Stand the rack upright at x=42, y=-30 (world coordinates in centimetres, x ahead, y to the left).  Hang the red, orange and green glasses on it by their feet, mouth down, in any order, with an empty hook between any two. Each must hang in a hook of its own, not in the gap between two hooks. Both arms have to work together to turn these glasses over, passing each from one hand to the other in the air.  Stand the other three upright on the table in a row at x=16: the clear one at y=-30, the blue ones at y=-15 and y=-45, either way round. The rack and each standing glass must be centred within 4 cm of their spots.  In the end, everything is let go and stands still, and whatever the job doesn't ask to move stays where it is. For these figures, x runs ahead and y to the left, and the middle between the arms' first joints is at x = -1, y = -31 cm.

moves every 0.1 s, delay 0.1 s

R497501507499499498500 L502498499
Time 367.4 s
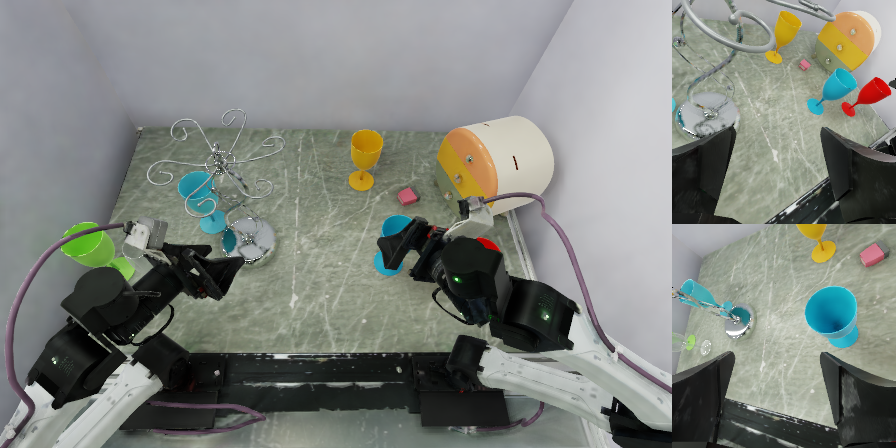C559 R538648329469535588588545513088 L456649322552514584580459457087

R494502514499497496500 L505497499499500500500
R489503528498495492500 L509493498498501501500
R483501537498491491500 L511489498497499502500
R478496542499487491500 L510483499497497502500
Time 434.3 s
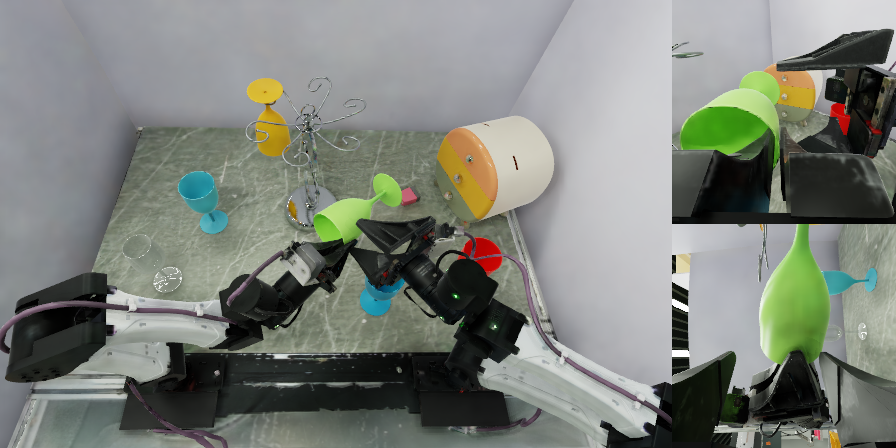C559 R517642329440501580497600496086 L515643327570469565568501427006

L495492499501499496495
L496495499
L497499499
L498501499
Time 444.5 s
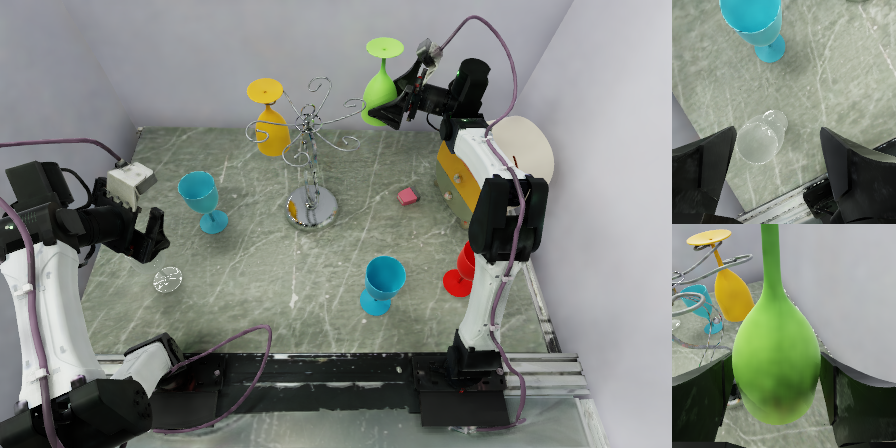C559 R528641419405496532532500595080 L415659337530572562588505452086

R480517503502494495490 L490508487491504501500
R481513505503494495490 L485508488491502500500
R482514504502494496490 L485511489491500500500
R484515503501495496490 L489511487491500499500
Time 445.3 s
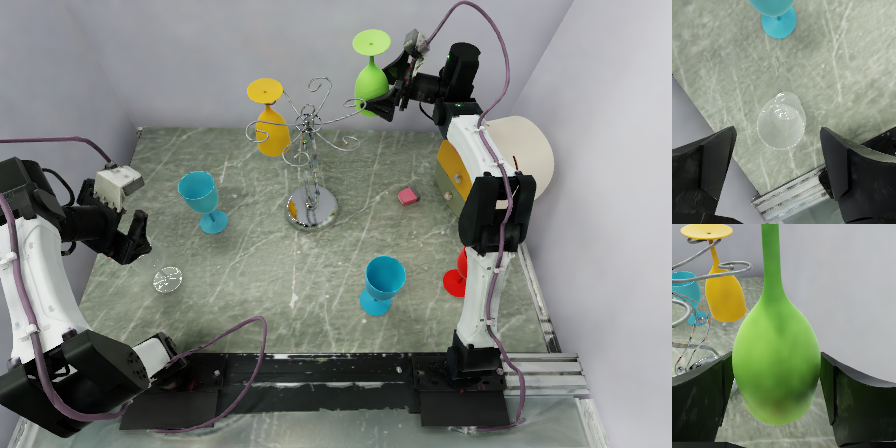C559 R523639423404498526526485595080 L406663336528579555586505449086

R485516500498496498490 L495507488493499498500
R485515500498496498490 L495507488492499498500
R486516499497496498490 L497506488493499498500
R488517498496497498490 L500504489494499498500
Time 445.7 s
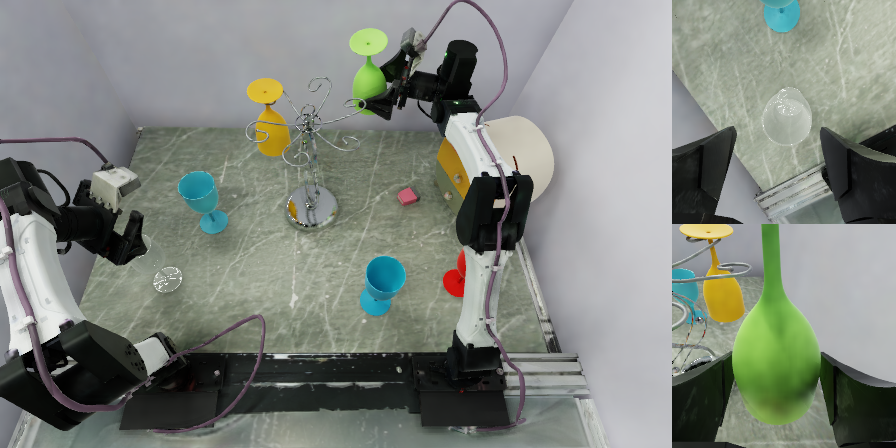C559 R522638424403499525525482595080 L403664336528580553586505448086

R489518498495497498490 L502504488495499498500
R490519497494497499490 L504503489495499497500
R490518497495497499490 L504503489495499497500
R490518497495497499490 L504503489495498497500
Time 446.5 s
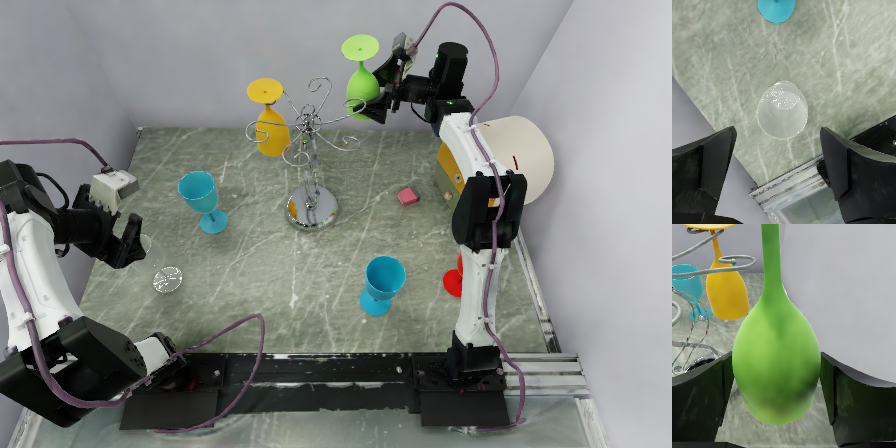C559 R518642423403501522522484596080 L404665333529582550586501449086

R502501500
R502502500
R502502500 L499500502
R502501500
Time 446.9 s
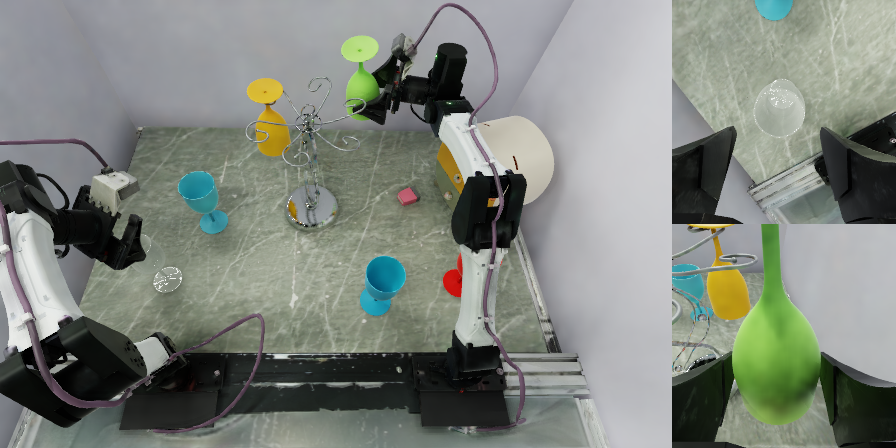C559 R518642423402501522521485596080 L404665333529582549586500449086

R502499500
R502497500
R502497500
R501497500
R502496501
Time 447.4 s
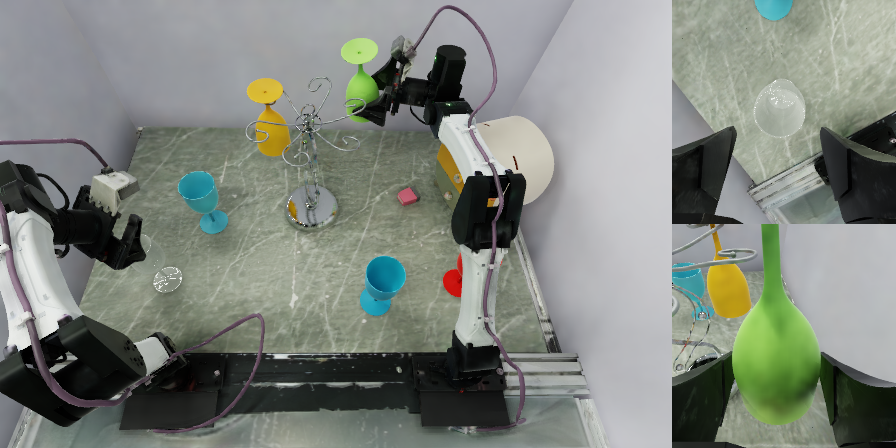C559 R518644423402501522521486597080 L404665333529582549586500449086

R501496500
R501496500
R501496500
R501497500
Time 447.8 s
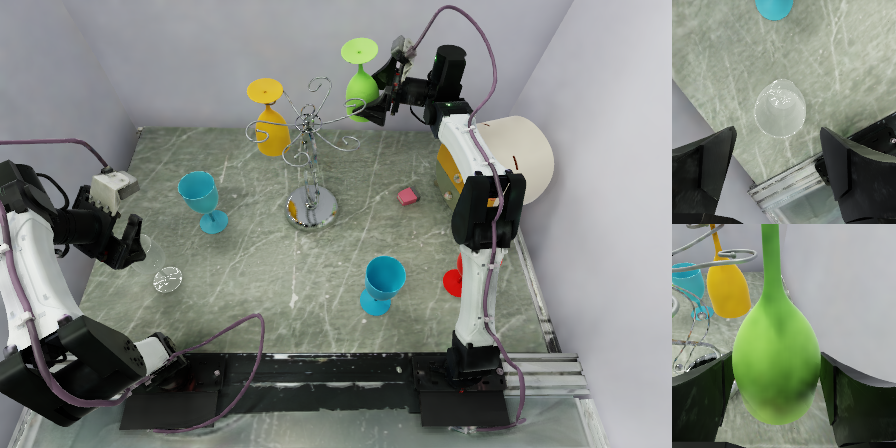C559 R518643423402501522521485597080 L404665333529582549586500449086

R500497500
R500497500
R500497500
R499497497502501500490 L502508501
R497496494504501500490 L503516502
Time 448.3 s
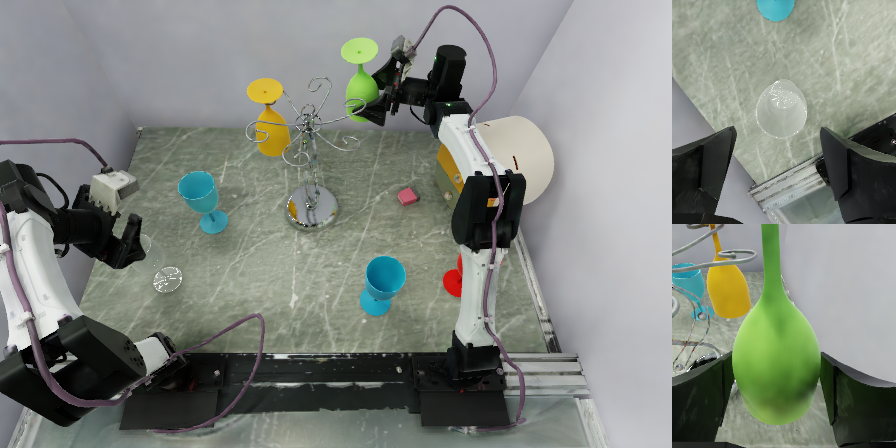C559 R518643423402501522521485597080 L403665333529582549586501449086

R493498488504501501490 L504529503
R491494484505501501490 L506540502
R488492482507501501490 L508544503499500499500
R483491483508501501490 L506543506
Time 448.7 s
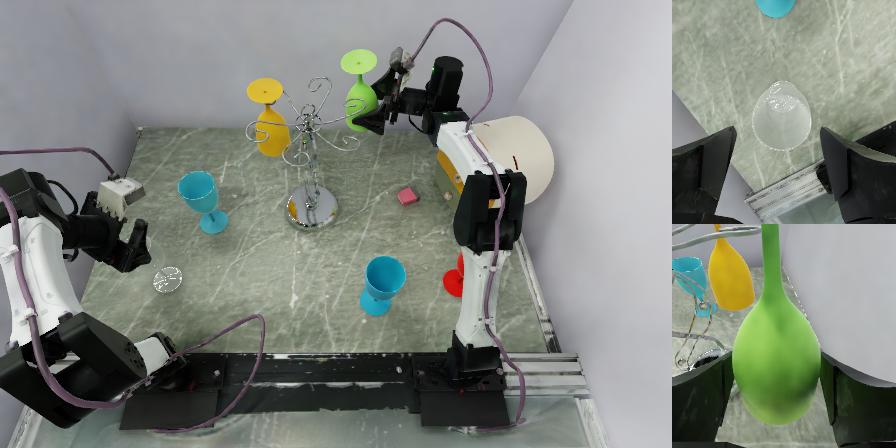C559 R518649421402502522521488597080 L404672334529582549587499450086

R480496483507501501490 L505537507
R479501485505501501490 L504533507
R478500483504501501490 L502521505
R478495482504502501490 L502512503
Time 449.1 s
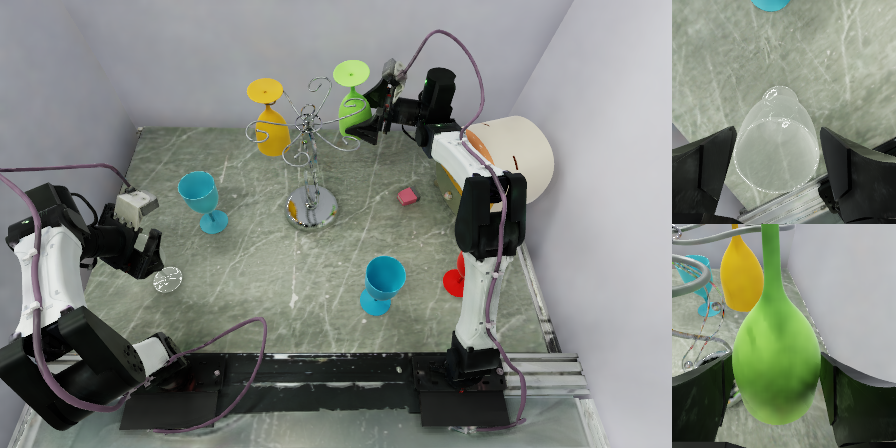C559 R514652415402501520520486597080 L405683335529582548587498450086

R478489479505502501490 L502506501
R479484477505502501490 L503506498
R482482478506502501490 L504506496
R486485480505502501490 L505506495
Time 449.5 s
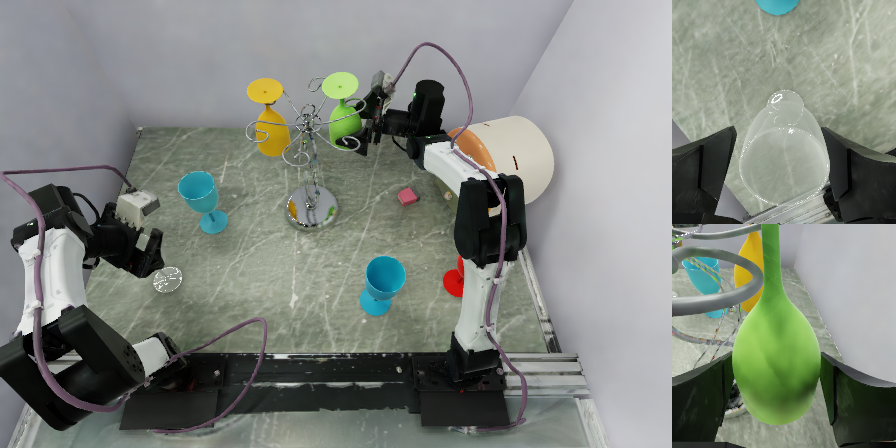C559 R508654409402501520520486597080 L404684337528582550587501451086

R490488483504503501490 L505506495499501499460
R493491486503503501490 L504503497500500499460
R496492487503503501490 L502501498500500499460
R498491487503502501490 L501501499500500499460
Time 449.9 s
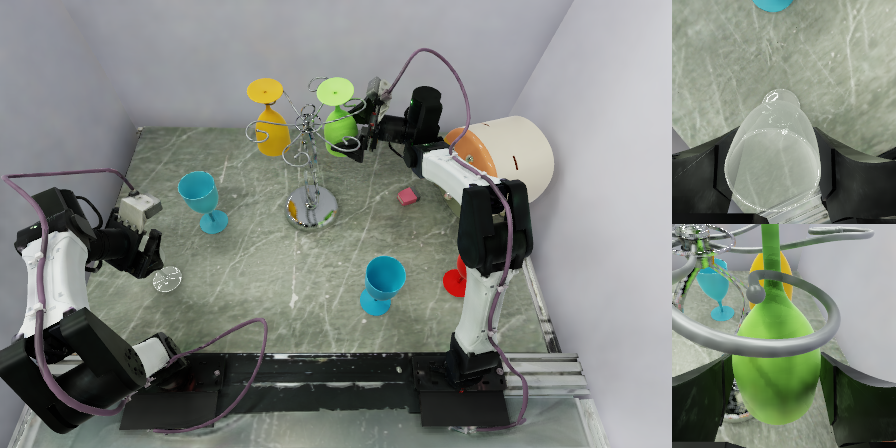C559 R506654404402500520520485597080 L405685336528582550587500450068

R501490486503502501490 L501501500500500499460
R504489486503502501490 L501501500500500499460
R506489487504502500490
R508489488504502500490
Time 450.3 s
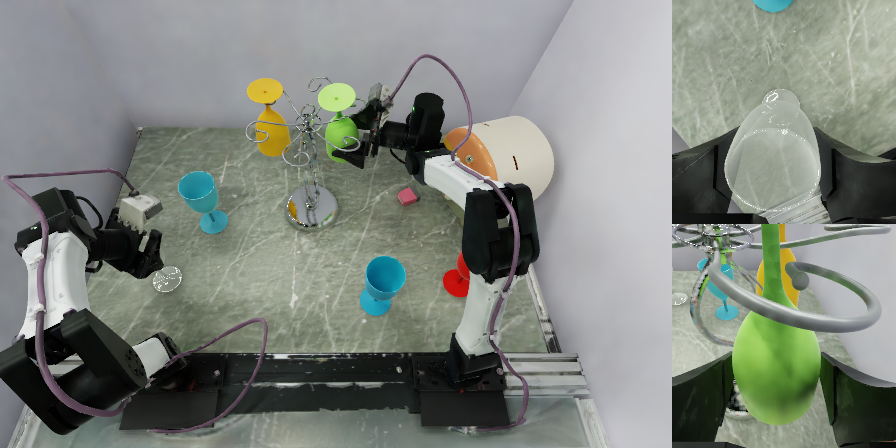C559 R507654400402500521520485597080 L405685336528582550587500450068

R510489490503502500490 L501497500
R511491491503502500490 L501494500
R512491493502501501490 L501485500
R514492494 L501476500
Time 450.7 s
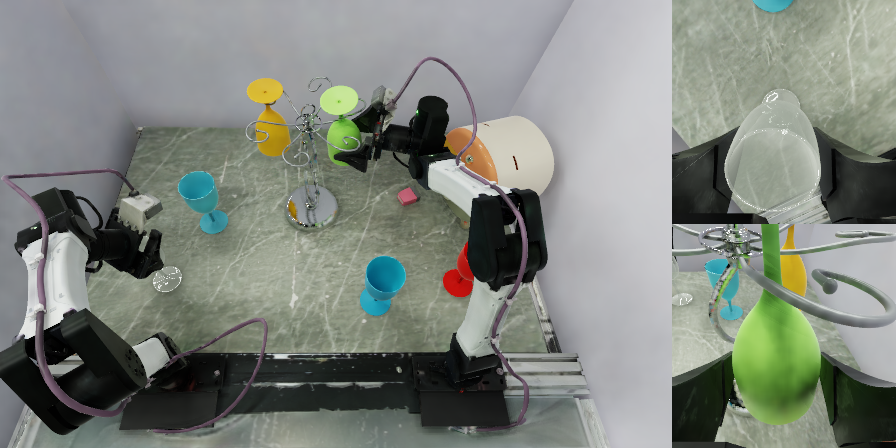C559 R508653397402500521521485597080 L405685336528582550587500450068

R515492496501501501490 L501473500
R515493495500500501490 L499471503
R514491495499500502490 L499479503
R514491495 L500485503
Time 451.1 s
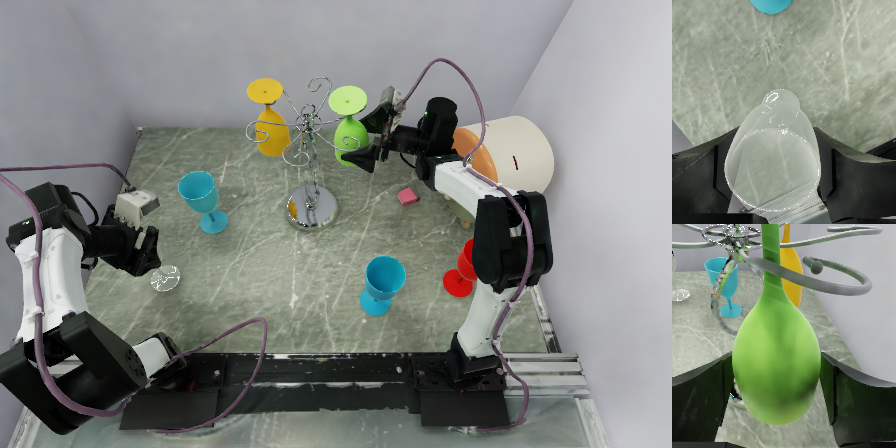C559 R513652396402499522522486597080 L406681335529582549587499450068

R513489495498500502490 L500487503
R513487496 L499487504
R512488500499499502490 L498487505
R512489504499499502490 L497487506
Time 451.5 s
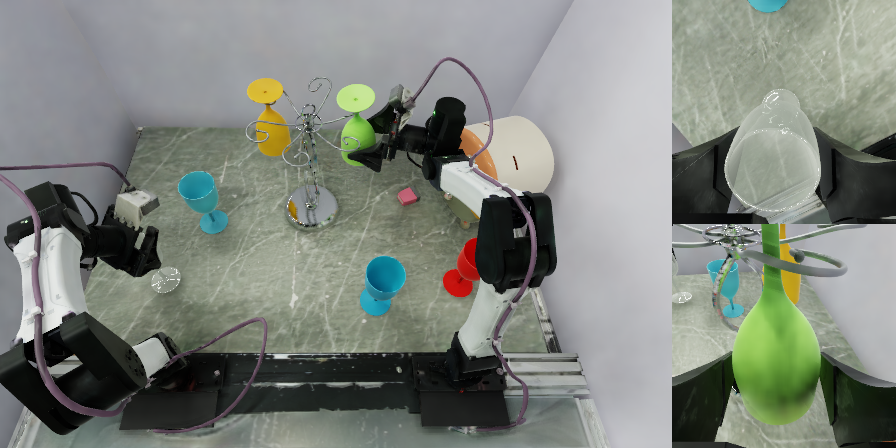C559 R516652396403499523523490597080 L406681334530583548587498450068

R510498508498499502490 L498488506
R507504512498499502490 L499493503
R505510515497500501490 L501498501
R504512514497500501490
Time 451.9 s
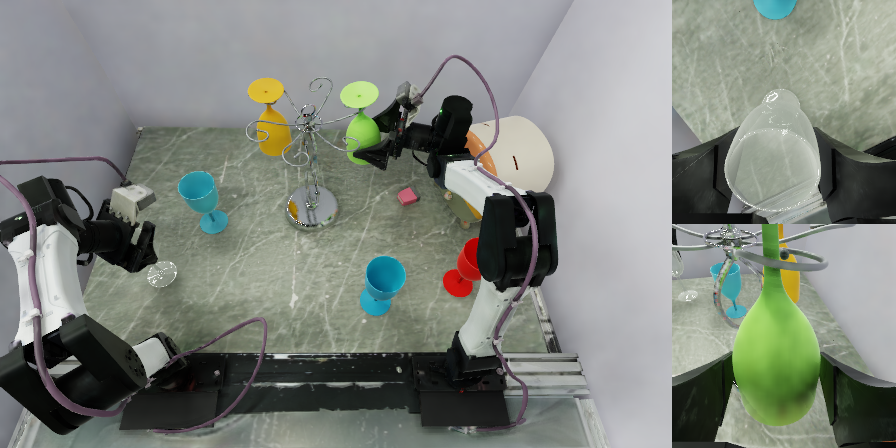C559 R519651397402498522522493597080 L405677336528582550587500450068

R500513512496500501490
R497510510
R497506509
R496506507498500501490
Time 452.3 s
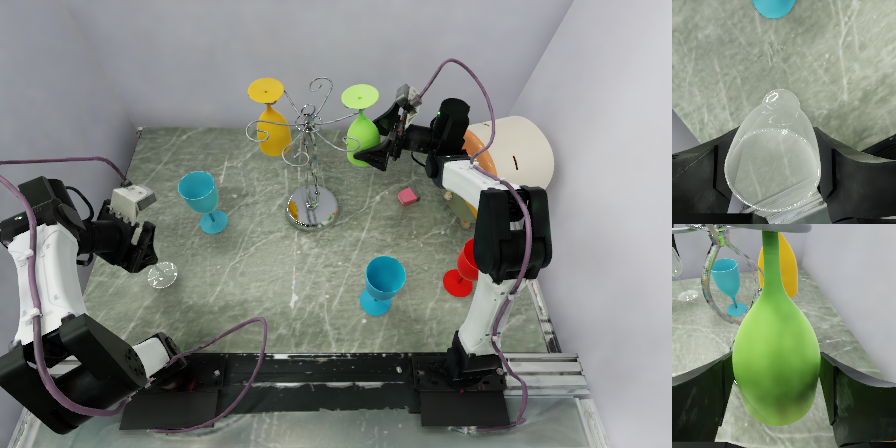C559 R519655399402498522522498598080 L405678336528582550587500451068

R497506505497501501490
R497507504496501501490
R497507504497501501490
R497507502496501501490
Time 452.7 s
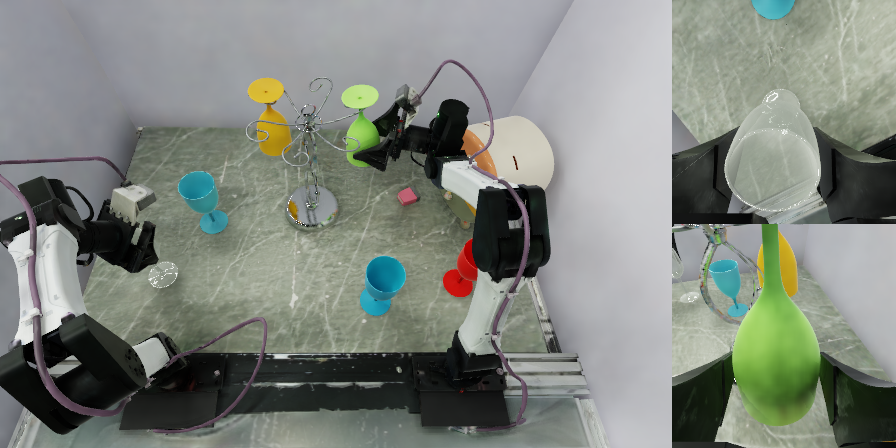C559 R519656400402497522522500598080 L406678336529582550587499451068

R497507501496500502490
R497508501496500501490
R497509501496500501490
R498512501496501500490
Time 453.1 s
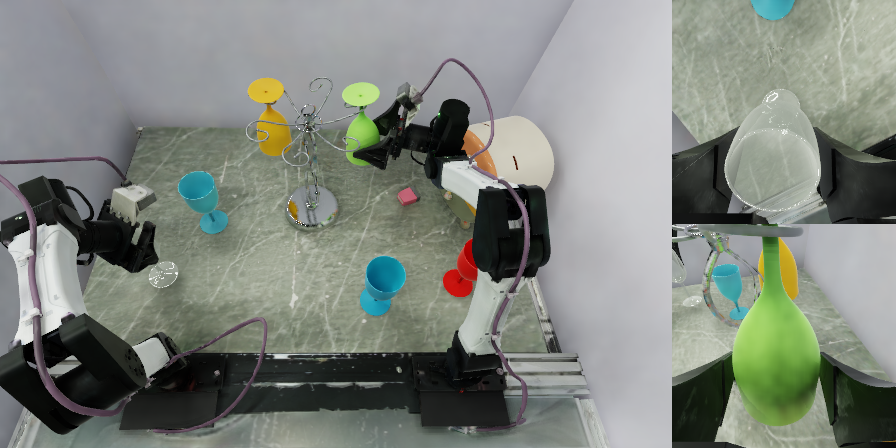C559 R519655399402496522522501598080 L406678336529582550587499450068

R498512501497501500490
R498512502497501500490
R497511501
R498509501
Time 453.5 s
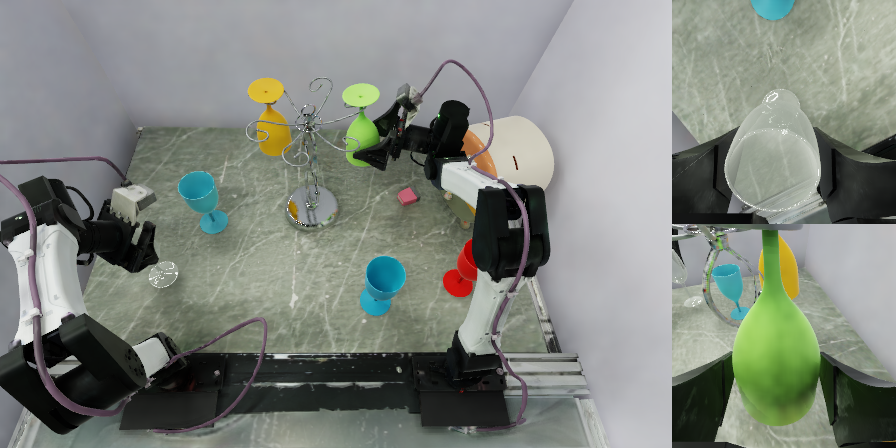C559 R519656399402496522522502598080 L406678336529582550587499450068

R498505500
R498501500
R498498501
R498498501
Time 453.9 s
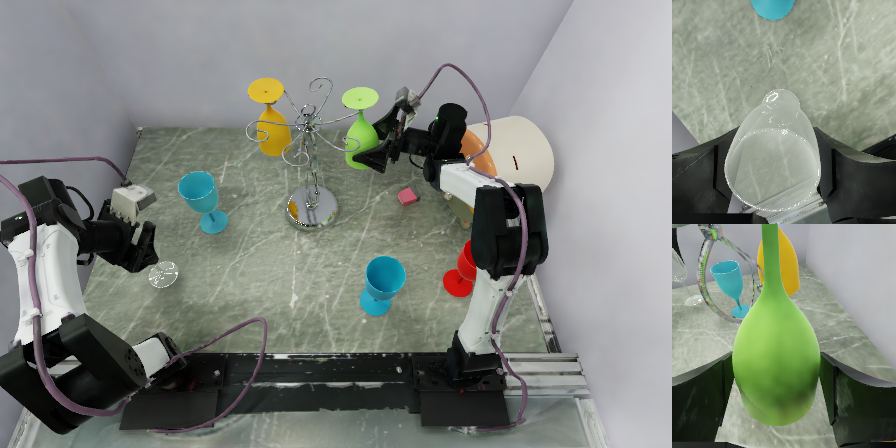C559 R519658399402497522522505598080 L406678336529582550587499450068

R499498501
hold
hold
hold
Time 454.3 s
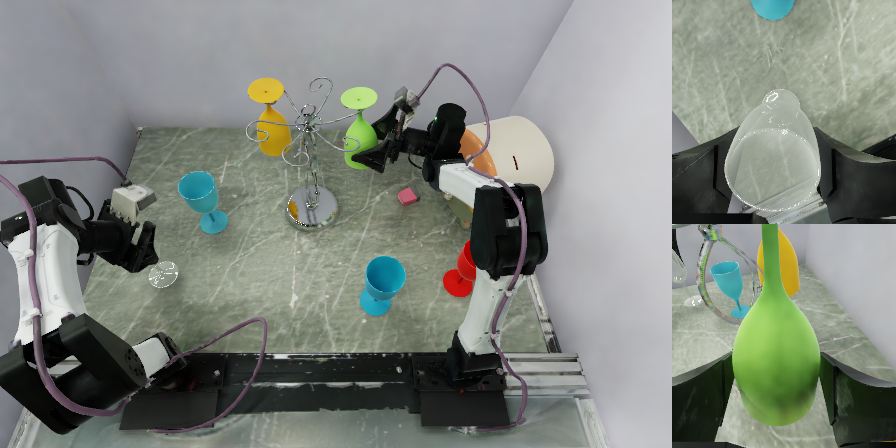C559 R518658399403497522522504597080 L406678336529582550587499450068

hold
R500499500500500500514
R500499500500499500507
R500499500500500500507
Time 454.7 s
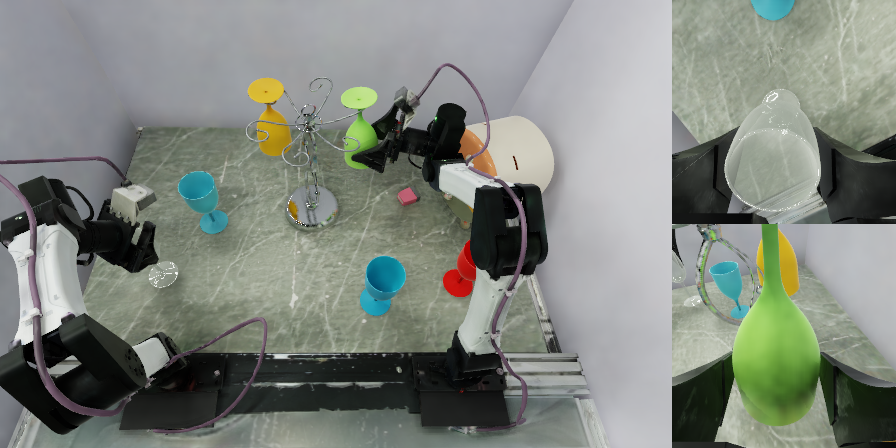C559 R518658399403497522522504597082 L406677336529582550587499450068

hold
hold
hold
hold
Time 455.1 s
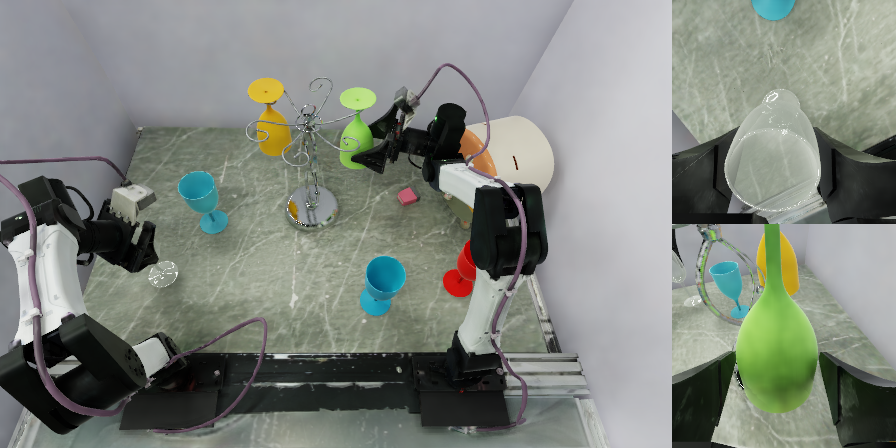C559 R518658400403497522522504597086 L406677336529582550587500450068

R504499499 L506500499
R509499498500499499500 L513500499
R518500496500499497500 L527499498499501500490
R527500494499499496500 L537499495
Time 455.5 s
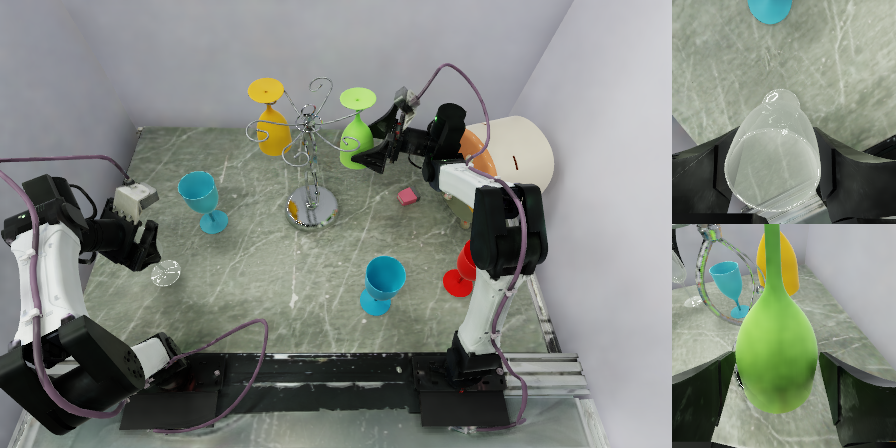C559 R518658399403497522522505597086 L408677337530581550586499449068

R529498492499499495500 L537502492
R533493490501500494500 L537506489497497501490
R531488487502500494500 L534508490497495502490
R529485485503499494500 L536509491497495502490
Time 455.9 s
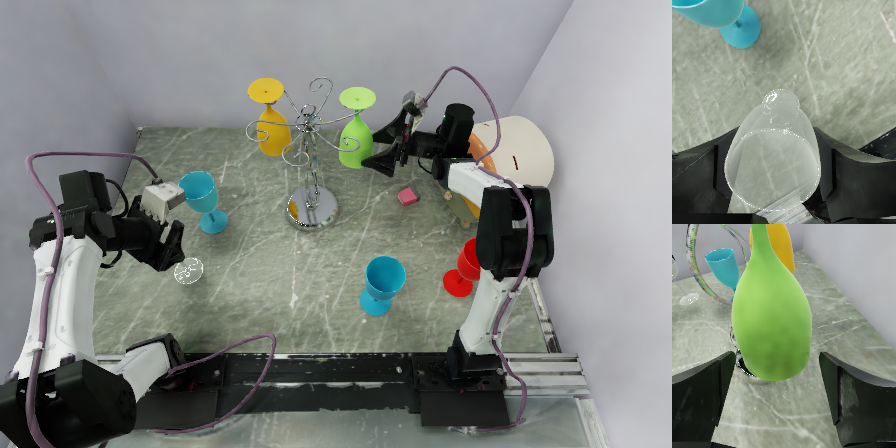C559 R526662399403503524524508597086 L423675336534580549582499443068

R521485487503498496500 L522507494497494502490
R519487486502499494500 L520507496498492503490
R518488483500501493500 L521507497498491503490
R519488481500503492500 L530507497499493504490
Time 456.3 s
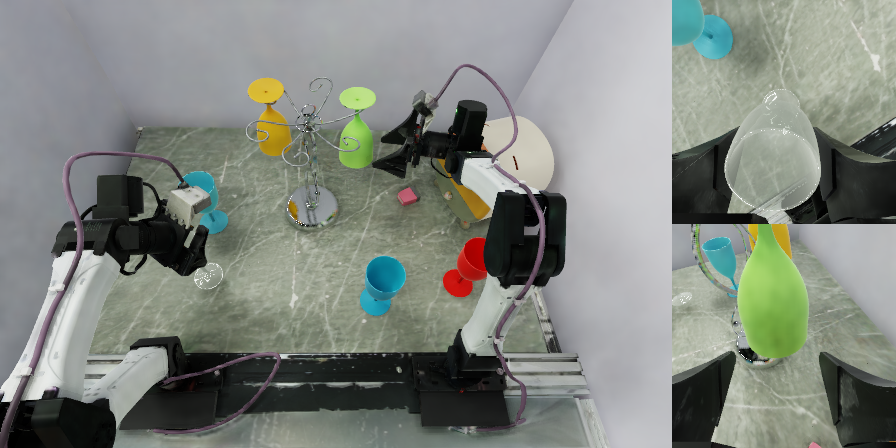C559 R532661397404508525526508596086 L434675334536581547581498442068

R522487478500504490500 L536506495500494503490
R526488477500506489500 L533506498501491503490
R527492475498506488500 L531506500501490503490
R531497471497507487460 L531506501502490503490
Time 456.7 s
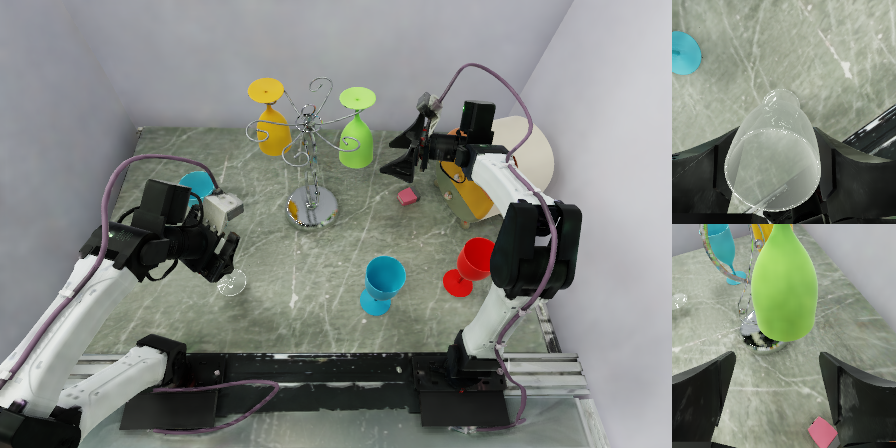C559 R536660392406517529530507595086 L449675330538582544578497438068

R533500468496506487460 L532506503502489503490
R536501467496506487467 L534505504503489503490
R528500473497504490495 L521502508504489503490
R529502471497504490500 L522498510506489502490
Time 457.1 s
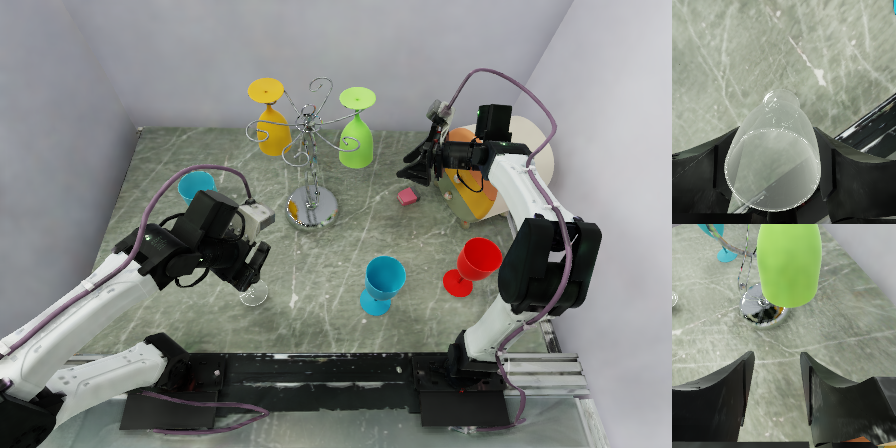C559 R545661385411530534538507592045 L463678326536584540578496437068

R530503468496504489500 L526494512507489501490
R536503464495506487500 L536492510508491501490
R529501469496504490500 L530492510508493499490
R529502467495504490500 L529492511508491499490
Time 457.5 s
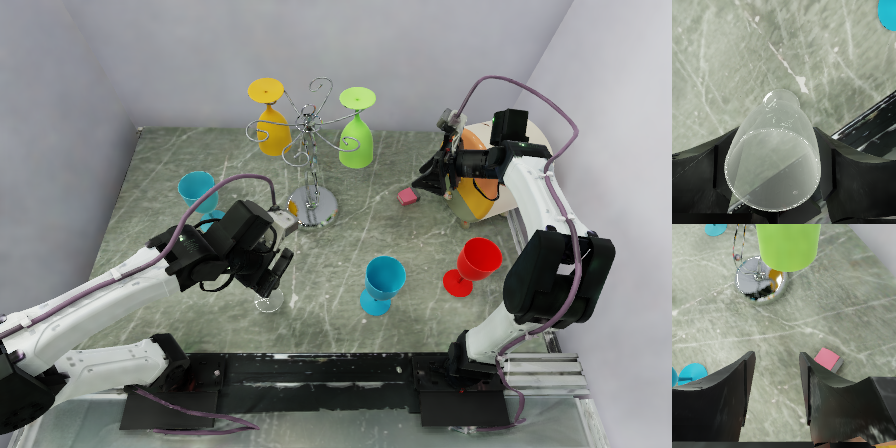C559 R554662379417541538544505590044 L473680324534586539578497438068

R529505464494504489500 L529491511509490499490
R534506461492505487500 L538491509509491499490
R527502466494504490500 L531492509508493498490
R528502464493503490500 L527493510508492498490
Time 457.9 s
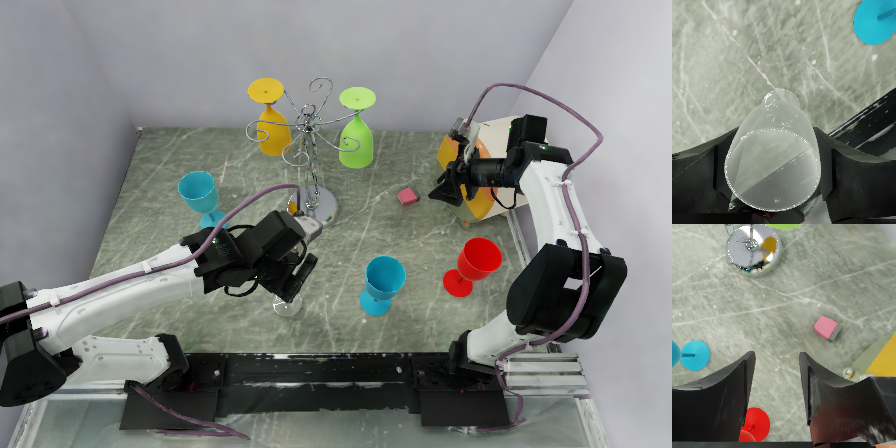C559 R563663372425552541550504587044 L484680321534586539578498438068

R529502463493503489500 L525493512508491498490
R535502459492504488500 L532493510508492498490
R527498467494503491500 L526493509508494498490
R526497466494503490500 L517495511508493498490
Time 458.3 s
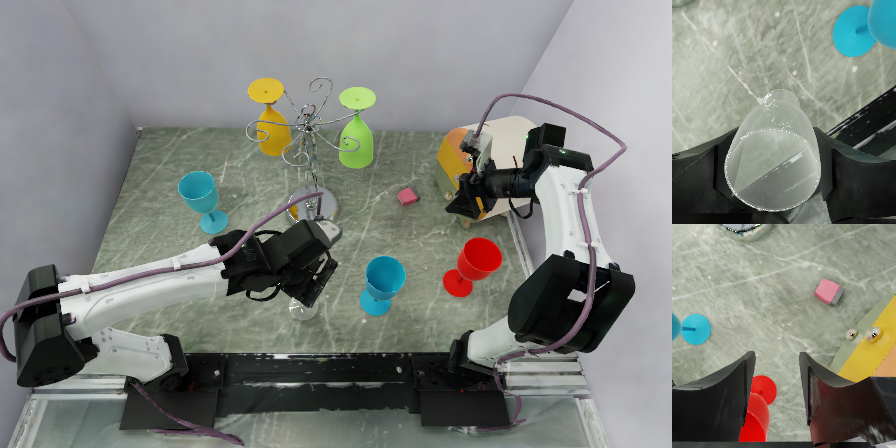C559 R573665364434563541555504583044 L493681320533586540579497439068

R527498466494503489500 L509497514508493498490
R531498464493503488500 L508498515508493499490
R526496470495503490500 L506498515508494499490
R522497472495502491500 L504499514508494499490
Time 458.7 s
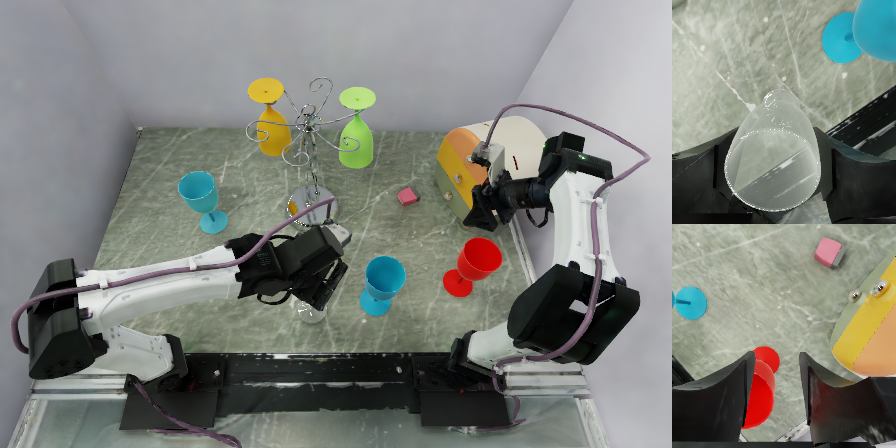C559 R582666356443572540560503580044 L497683319533585540580497441068

R517498475496501492500 L502497514508495498490
R516498476496501493500 L500499515508495499490
R515498478497502494500 L498501514508495500490
R512499480497502495500 L496503513507495501490
